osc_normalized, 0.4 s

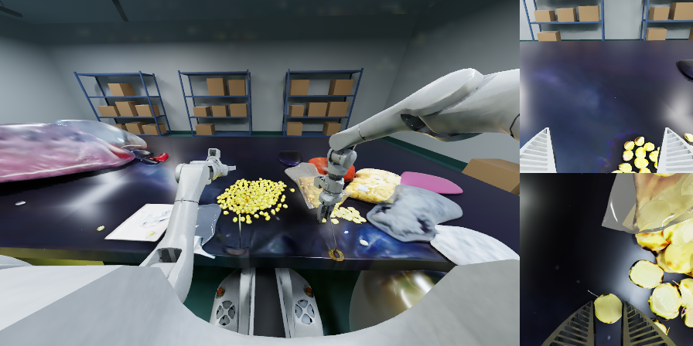R 286 -296 15, 0 0 -100, 38 -92 0, 29. L 521 230 189, 92 -1 -40, -1 -100 -1, 119. Base. Camera -244 24 566, 88 -1 -48, -1 -100 -1

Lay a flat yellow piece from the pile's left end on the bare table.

[0.000, -0.006, 0.214, -0.005, 0.004, 0.000, 0.53, 0.000, 0.000, 0.000, 0.000, 0.000, 0.000, -0.98, 0.000, 0.000, 0.000]
